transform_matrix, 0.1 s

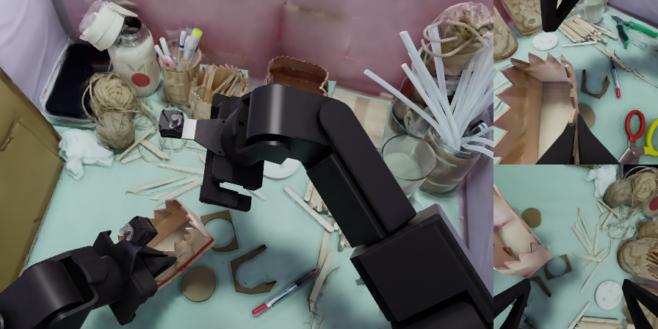R 447 61 186, 10 47 -88, 99 7 15, 99. L 322 102 126, 56 -57 -60, -71 -71 1, 2. Camera 105 -44 812, 49 8 -87, 17 -99 0
right matrix: -0.135 0.986 0.100 0.447 0.879 0.073 0.472 0.061 0.458 0.151 -0.876 0.186; gripper: 0.099
left matrix: 0.432 -0.707 0.559 0.322 -0.423 -0.707 -0.567 0.102 0.796 0.008 -0.605 0.126; gripper: 0.002

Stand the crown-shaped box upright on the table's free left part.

right matrix: -0.331 0.939 -0.089 0.439 0.837 0.336 0.431 0.058 0.435 0.068 -0.898 0.171
left matrix: 0.433 -0.705 0.562 0.321 -0.427 -0.709 -0.561 0.104 0.794 0.003 -0.608 0.127; gripper: 0.000
